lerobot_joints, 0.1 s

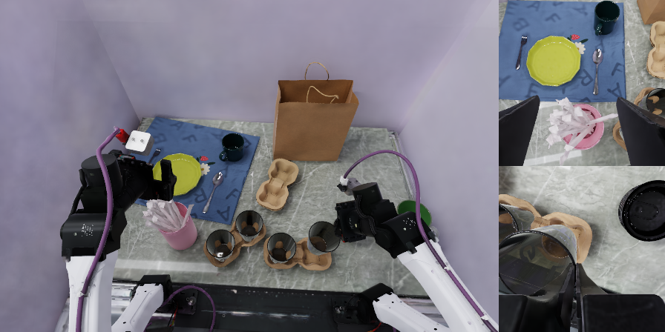R joints 26 56 59 -62 -3 12, 180 -198 183, 46 27 -85, 30 -94 -14, 4. L joints 4 51 80 -56 12 6, 238 288 351, 89 -16 -44, -17 -99 1, 87. Camera -120 39 935, 56 3 -83, 5 -100 0
{"right_j1.pos": 26.0, "right_j2.pos": 56.0, "right_j3.pos": 59.0, "right_j4.pos": -61.7, "right_j5.pos": -2.7, "right_j6.pos": 12.0, "right_grip.pos": 4, "left_j1.pos": 3.7, "left_j2.pos": 51.1, "left_j3.pos": 79.6, "left_j4.pos": -55.8, "left_j5.pos": 12.2, "left_j6.pos": 6.0, "left_grip.pos": 99}

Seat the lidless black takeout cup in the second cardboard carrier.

{"right_j1.pos": 27.2, "right_j2.pos": 56.2, "right_j3.pos": 56.5, "right_j4.pos": -60.5, "right_j5.pos": -1.8, "right_j6.pos": 14.2, "right_grip.pos": 1, "left_j1.pos": 3.7, "left_j2.pos": 51.1, "left_j3.pos": 79.6, "left_j4.pos": -55.8, "left_j5.pos": 12.2, "left_j6.pos": 6.0, "left_grip.pos": 100}
